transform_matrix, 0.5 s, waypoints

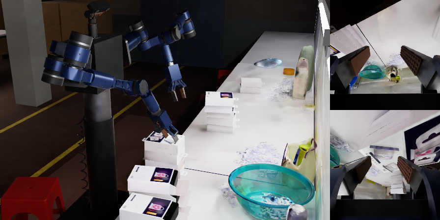R 410 -144 219, 22 48 -85, -91 42 0, 55. L 351 170 303, 35 -13 -93, 35 94 0, 61. Camera 934 -1679 946, -32 88 -34, 94 34 0
right matrix: -0.360 -0.906 0.225 0.410 -0.770 0.424 0.477 -0.144 -0.527 -0.002 -0.850 0.219; gripper: 0.055
left matrix: -0.870 0.345 0.353 0.351 0.320 0.939 -0.128 0.170 -0.376 0.002 -0.927 0.303; gripper: 0.061

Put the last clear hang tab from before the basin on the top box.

right matrix: -0.361 -0.904 0.229 0.419 -0.769 0.428 0.475 -0.143 -0.528 -0.004 -0.849 0.244; gripper: 0.056
left matrix: -0.869 0.345 0.354 0.351 0.320 0.939 -0.129 0.170 -0.377 0.001 -0.926 0.303; gripper: 0.059
